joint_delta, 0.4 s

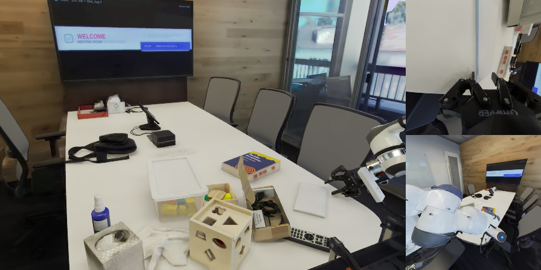R joints -78 82 40 -87 22 151 -35, 577 -335 34, 62 48 -63, 50 38 78, 52. Camera -124 575 623, 86 -38 -33, -40 -92 1

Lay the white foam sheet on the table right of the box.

R568313437375496552625536
